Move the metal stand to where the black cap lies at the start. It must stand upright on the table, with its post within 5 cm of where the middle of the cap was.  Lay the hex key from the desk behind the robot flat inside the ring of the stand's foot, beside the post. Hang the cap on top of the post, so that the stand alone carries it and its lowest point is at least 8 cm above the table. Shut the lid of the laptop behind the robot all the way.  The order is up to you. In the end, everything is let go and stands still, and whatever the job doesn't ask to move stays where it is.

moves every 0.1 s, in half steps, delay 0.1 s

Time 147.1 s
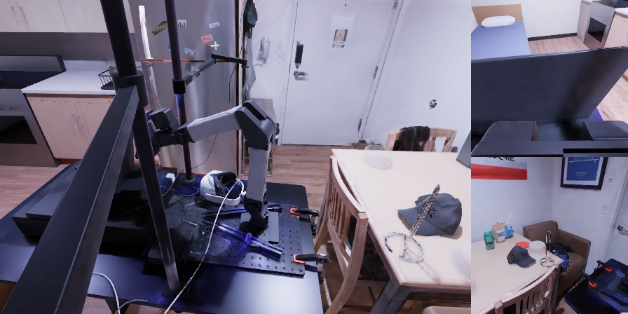C533 R406629445410536525527501596012

R419452517509500526500
R415440516507500525500
R412444516506502521500
R417458515505502515500
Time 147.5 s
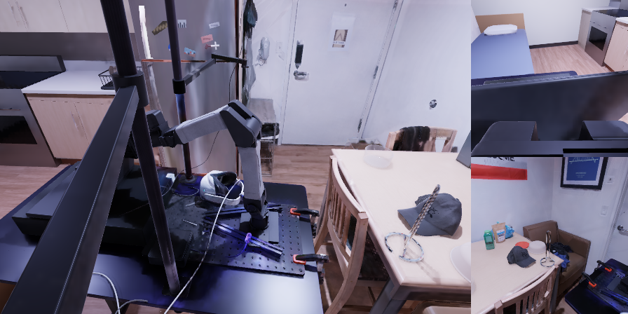C533 R395626446408529526527501596012

R419480514503500508500
R413492514502500504500
R416496514
R416510514498502499500
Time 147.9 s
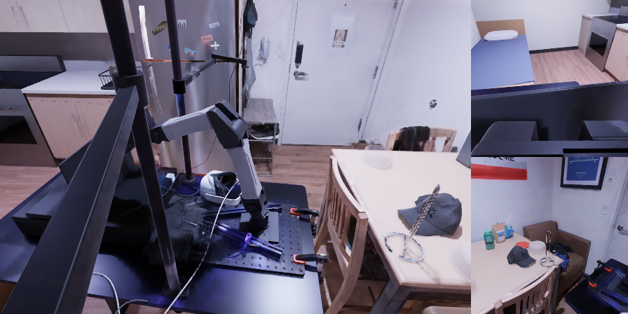C533 R382623448407528526527501596012

R419520514500502494500
R426524512498502493500
R428536512498502493500
R431546512497500492500
